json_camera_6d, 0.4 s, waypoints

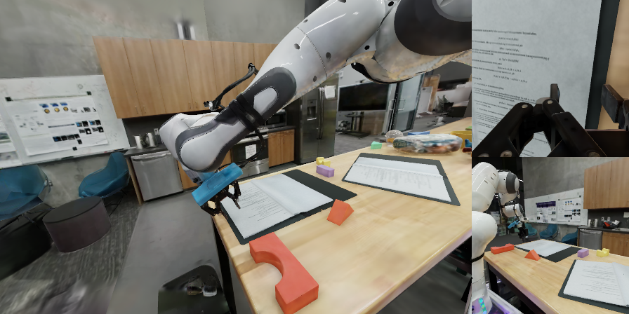R -15 181 542, 46 80 39, -79 57 -24, 45. Camera 369, -10 -95 -30
{"arm": {"position": [-0.015, 0.181, 0.542], "rotation": [0.411, 0.199, -0.890, -0.788, 0.569, -0.237], "gripper": 0.045}}

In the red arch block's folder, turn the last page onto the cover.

{"arm": {"position": [-0.016, 0.190, 0.550], "rotation": [0.390, 0.243, -0.888, -0.798, 0.570, -0.194], "gripper": 0.045}}
